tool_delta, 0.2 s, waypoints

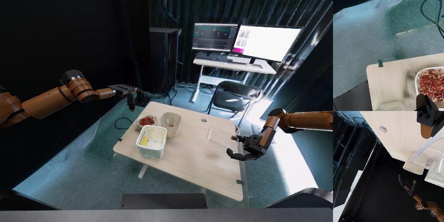R 400 571 388, -73 27 63, 68 32 66, 82, tips -89 -60 159, -133 -158 147, -109 -179 144, -37 -90 43, -18 -109 35. L -236 511 648, 11 96 -26, -20 28 94, 151, tips -93 47 167, -182 207 116, -158 230 113, -37 90 42, -18 109 36. Base. Camera 697, 1 65 76, 100 -2 0

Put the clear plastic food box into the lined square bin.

R533475513500500500498t500500500i500500500m500500500r500500500l500500500 L500500500500500500499t500500500i500500500m499500499r500500500l500500500 B500500499
